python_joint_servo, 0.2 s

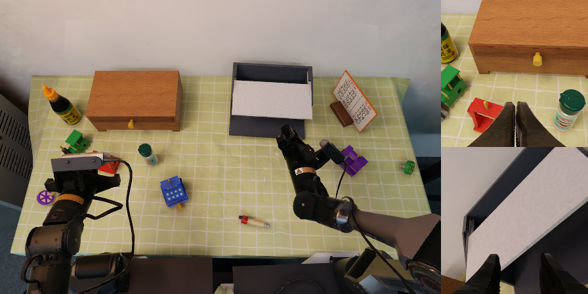R joints 43 85 -25 56 -51 20, 336 -148 173, 94 10 -32, -18 -66 -73, 26. L joints 3 32 -28 0 33 0, 218 317 246, 82 11 -55, 10 -99 -5, 0. Camera -13 19 861, 40 2 -91, 2 -100 -1
right.servo_j([0.756, 1.490, -0.432, 0.970, -0.882, 0.356])
right.gripper.move(0.026)
left.servo_j([0.053, 0.567, -0.494, -0.003, 0.575, 0.000])
left.gripper.move(0.000)

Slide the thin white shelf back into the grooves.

right.servo_j([0.829, 1.523, -0.486, 1.122, -0.873, 0.094])
right.gripper.move(0.025)
